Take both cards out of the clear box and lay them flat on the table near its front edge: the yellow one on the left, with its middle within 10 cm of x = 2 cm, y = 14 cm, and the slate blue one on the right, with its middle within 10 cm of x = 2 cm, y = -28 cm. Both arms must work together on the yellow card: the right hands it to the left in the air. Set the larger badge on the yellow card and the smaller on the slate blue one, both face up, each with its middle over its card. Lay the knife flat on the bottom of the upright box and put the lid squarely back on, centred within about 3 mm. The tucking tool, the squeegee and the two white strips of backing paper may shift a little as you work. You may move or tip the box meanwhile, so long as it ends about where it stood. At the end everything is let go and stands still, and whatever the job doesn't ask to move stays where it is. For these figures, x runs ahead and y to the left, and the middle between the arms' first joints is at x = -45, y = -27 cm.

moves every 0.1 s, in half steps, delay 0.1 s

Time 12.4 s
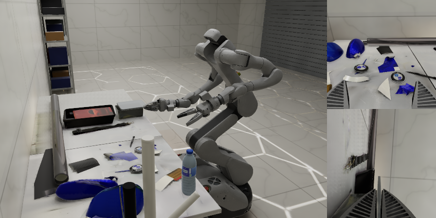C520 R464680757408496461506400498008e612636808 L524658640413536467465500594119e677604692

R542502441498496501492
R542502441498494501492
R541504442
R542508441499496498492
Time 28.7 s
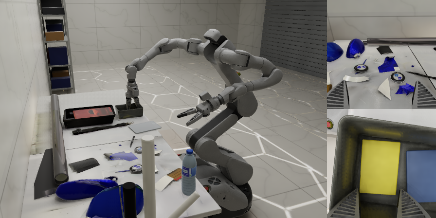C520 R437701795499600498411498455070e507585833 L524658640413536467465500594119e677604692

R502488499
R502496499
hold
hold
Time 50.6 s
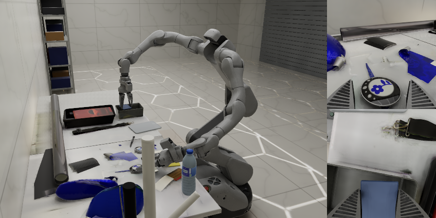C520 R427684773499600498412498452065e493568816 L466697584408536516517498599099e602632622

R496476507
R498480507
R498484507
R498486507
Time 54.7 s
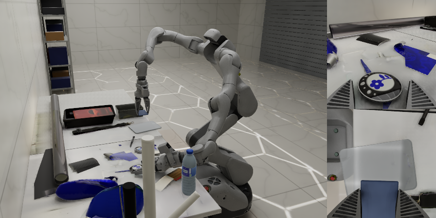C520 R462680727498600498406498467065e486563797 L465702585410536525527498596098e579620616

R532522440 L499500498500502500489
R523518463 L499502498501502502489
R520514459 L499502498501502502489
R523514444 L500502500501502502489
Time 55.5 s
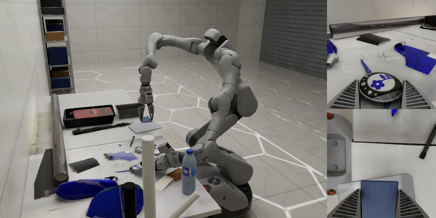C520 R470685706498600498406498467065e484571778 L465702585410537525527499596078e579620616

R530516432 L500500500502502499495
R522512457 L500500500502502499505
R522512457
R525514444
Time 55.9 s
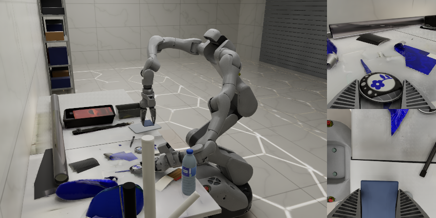C520 R473687695498600498406498467065e485575767 L465702585410537525527499596078e579620616

R532516432
R524512457e514502453
R525520460e517506454
R514526451
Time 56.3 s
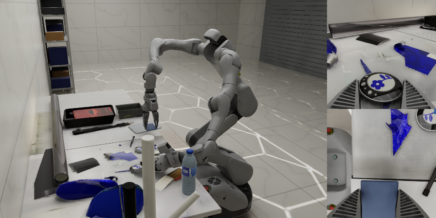C520 R478690685499600499405498468065e488578757 L465702585411537526527498596078e579620616

R519526456
R517534479 L499490498
R509538494 L499480498
R504538499 L499476498
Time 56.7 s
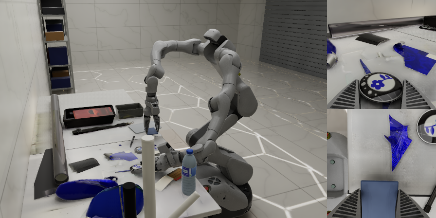C520 R480695678498600498405498468065e491582750 L465702585411537527528498596078e580620616

R504530499 L498476499e573540510
R504520499 L500486500e569542511
R501514502 L510500506e549520506
R501510502e501492498 L516502498
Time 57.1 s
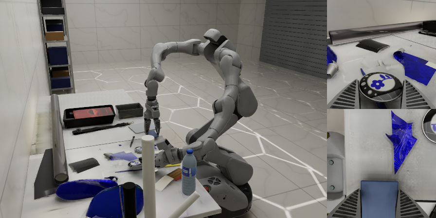C520 R480699678499600499405498468065e491585749 L464697585410536527528498596078e587624617

R501510502e501492496 L503490497
R498502494 L499488498
R499504498 L499486496
R500506500 L499488496
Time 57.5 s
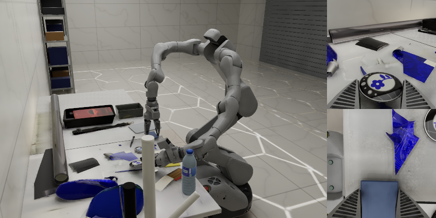C520 R480701678499600499405498467065e492584749 L465696585411537527528498596078e591625617

R501508502 L499486498
R502508501 L499490498
R502506501 L499496498
R502504501
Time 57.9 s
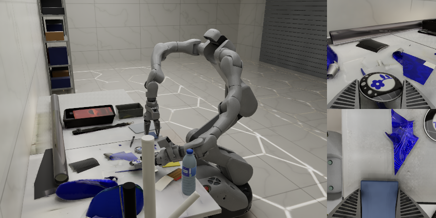C520 R480701678498600498405498468065e492585749 L465694585411537527528498596078e593625617

R502504501500500500518
R502504501500500500518
R502502501499500498514
hold
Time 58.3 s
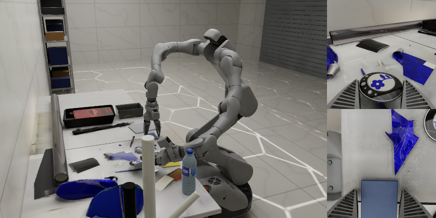C520 R480702678498600498405498468080e492585749 L465694585411537527528498596078e593625617

hold
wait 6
R498478499 L527500509
R496456499 L557500520
R491442496 L577512527
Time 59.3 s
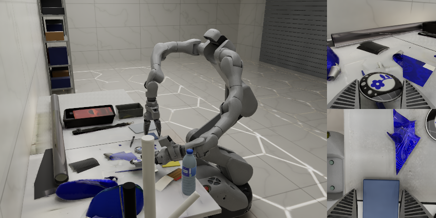C520 R480700678500600498406499467081e491584749 L467692585410535526527499596078e598626617

R479456491496508501460 L580516529499500498500
R465472486490514501460 L578514529
R459480486485518500468 L578514529
R456488483485520498493 L578514529
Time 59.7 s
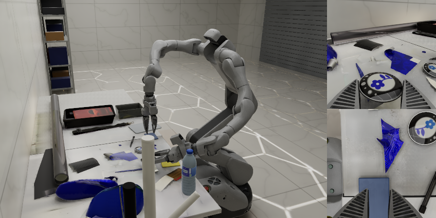C520 R476693676499600494404497473035e490580752 L482692590410535525527499596078e615628621

R456496481484520496500 L578512529
R451498478483522498500 L576512530501498496500
R449498478483522498500 L576512530
R449500478482522496500 L578514531
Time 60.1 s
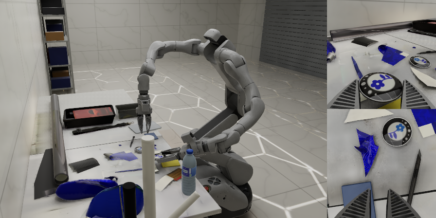C520 R467691672499598483401497486030e488583757 L496692594410536524526499597078e629627625

R451498478482520496500 L571512527
R451504480482522496500 L549526520
R451508480483522498500 L529538515
R459510486487518497500 L520536511
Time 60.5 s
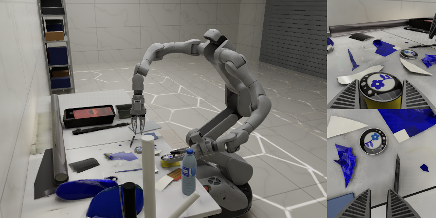C520 R457691668498596471400498501030e487588761 L507695598410536524525498597078e638626629

R475516490493510498500 L508520506
R483520490 L501512504
R489518490 L499508504
R491518496 L502506506
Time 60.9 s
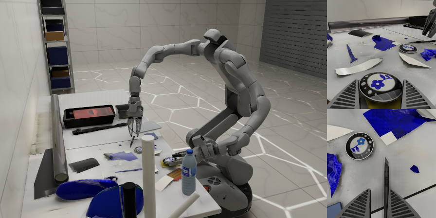C520 R451694666497594467400499507030e488592761 L509699598410536524525498597078e638627630

R491514498 L502506506
R494512500 L502506506
R493512498 L499506504
R494512500 L499506504
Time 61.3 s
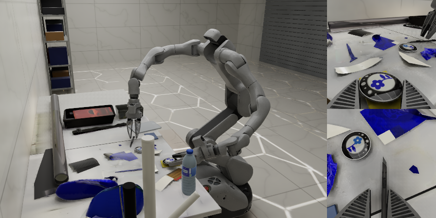C520 R450697665497594467400499507030e489593760 L509700598410536524525498597078e638628630

R494510500 L499504504
R494510500 L500504506
R494506500 L502504506
R496502501 L502504506
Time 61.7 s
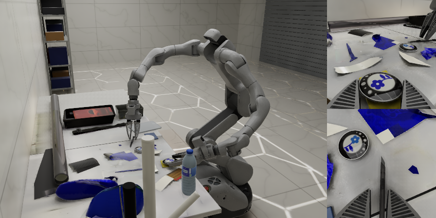C520 R449699664497594467400499507030e490595758 L509700599410536524525498597078e637628630

L501502502500500500523
L499502502500500500523
L501500502500500500514
hold
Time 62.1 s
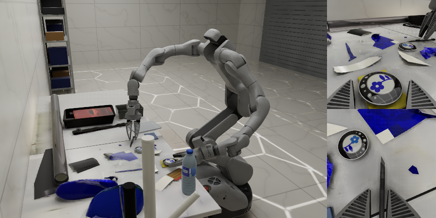C520 R449699664497594467400499507030e490595758 L509701599410536524526498597099e637628630

hold
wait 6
R497504497 L499482498
R497506495 L499468498
R499506496 L500472500
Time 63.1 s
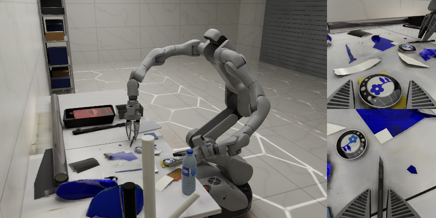C520 R448699664496594467400499507030e490595757 L509698599410536524526499597099e638628630

R499506496 L501480502
R499506496 L501480502
R501506498 L502482501
R501506498500502500500 L502486499
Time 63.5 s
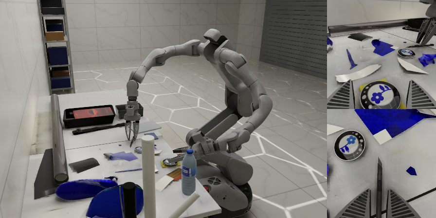C520 R448700664496594467400499507030e491596756 L509693599410536524526499597099e641626630

R499504498 L500490500
R499504498 L500490500
L500492500
R504504499499500498492 L500496500
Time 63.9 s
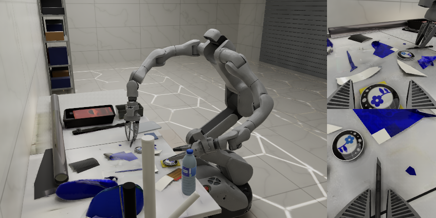C520 R447700663496594467400498508030e491596755 L509691599410536524526499597099e642625630

R504506499499500498492
R502508499
R502508499
R502506499
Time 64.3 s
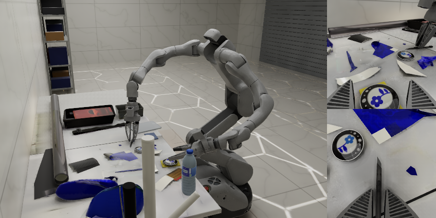C520 R447701663496594467400499508021e491597755 L509691599410536525526498597099e642624630

R502504499
hold
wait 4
R500500500500500500487
R500500500500500500487
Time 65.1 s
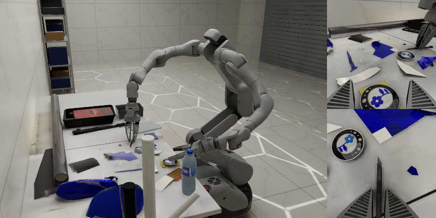C520 R448702663497594467400499508017e492597755 L509691599410536524526498597099e642624630

hold
hold
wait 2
R500470500
R501440502
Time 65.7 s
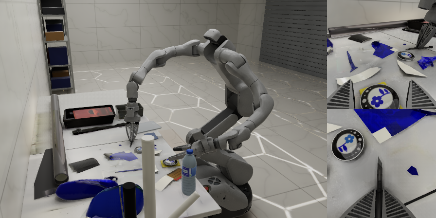C520 R448701663497594467400499508009e491597755 L509691599410536524526498597099e642624630

R496448499
R491454519499506502500
R492450541500512500500
R489460536500510500500
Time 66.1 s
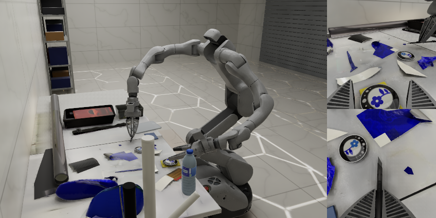C520 R448693666496594467401499510009e488591760 L509691599410536524526498597099e642624630

R486470543501510502500
R490472558500514500500
R486468572500518500500e488498571
R489478546500512500500e494502547
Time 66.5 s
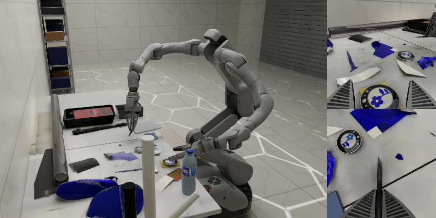C520 R446687675492594467402499519009e485588770 L509691599410536524526498597099e642624630

R497490552501510498500
R495482561502514499500
R486472572500516500500
R489480546500510500500
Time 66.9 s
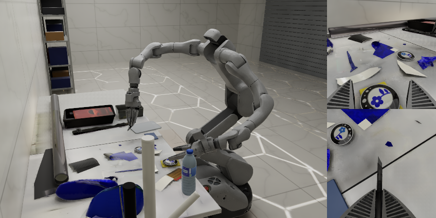C520 R444684687490594468404499527009e484588781 L509691599410536524526498597099e642624630

R489478546500512500500
R492472556500514500500
R486470572501516502500
R489478546501510502500
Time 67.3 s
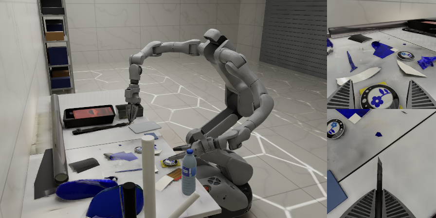C520 R443680697488594470407499536009e485587791 L509691599410536524526498597099e642624630

R489480546500510500500
R490476558500514500500e509474549
R486474572500516500500e513472559
R484474541499510502500
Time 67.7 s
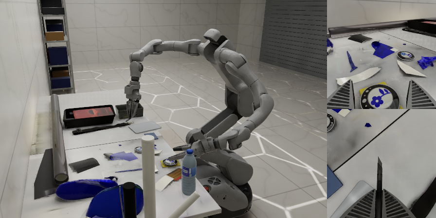C520 R441678709486595472410500544009e487584800 L509691599410536524526498597099e642624630

R486482543499510502500
R490488558500514500500
R486488574500516500500
R494492547500508500500
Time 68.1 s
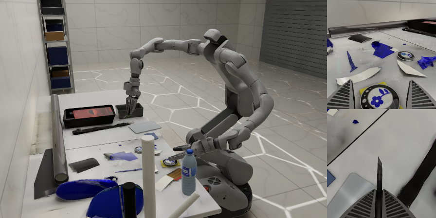C520 R439675719482594472414499552009e489583808 L509691599410536524526498597099e642624630

R494496549502508499500 L480500518499496498495
R493498562502512499500 L458502538499492496495
R491498577500514500500 L453508556501492496492
R494498549500508500500e519488534 L473506538501494498495
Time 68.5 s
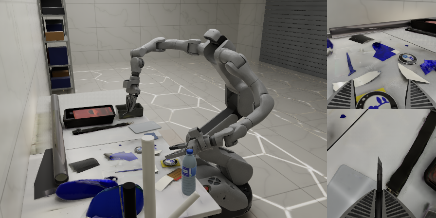C520 R437675731481595474418499558009e493582816 L503690603410538520521498598093e643625632

R492500550500510500500e518488530 L472506534499494496500
R485490554499512502500 L459508542498492494500
R485494570501514502500 L452504554500490494500
R491496546501510502500 L470502535499494498500
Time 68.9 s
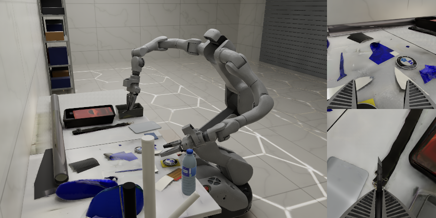C520 R435675742479595476423499564009e498582823 L496691611410541515515498599090e644627634

R492498550501510502500 L467500533499496498500
R493500562500512500500 L457502540499492496500
R488502573500514500500 L447500549499490496500
R494500547500508500500 L467498531499494498500
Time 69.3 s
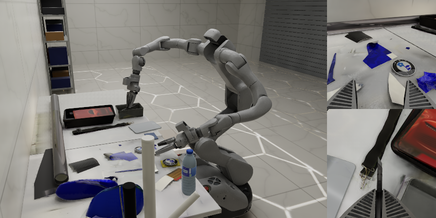C520 R433676754476595478429499570009e503582829 L488692619410543510510498600090e642631636

R496500549502508499500 L466496529499494498500
R493500562502510499500 L456502538499490496500
R491502577500514500500 L447498549499490496500
R495500551499510498500 L464494528
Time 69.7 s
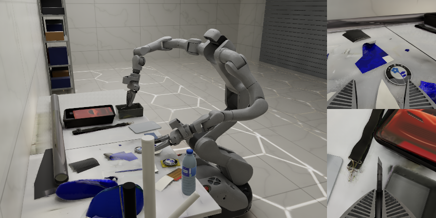C520 R432676765475595480434498575009e507583833 L481693626411546504504498600090e637635638

R494500549500510500500 L469496523500496500500
R492498556500510500500 L468506527
R492500558500510500500 L468504529
R494500547502508499500 L474502519498498501500
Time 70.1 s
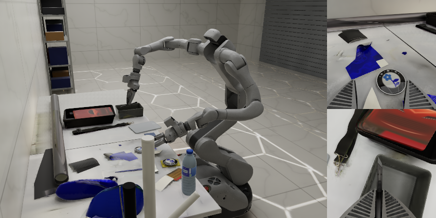C520 R430677775474595481439499579009e511584837 L474693632412547502501498600090e632639640

R498500532502506499500 L482504511
R500498515 L483504513
R500498506 L483506513
R501496504 L485508512
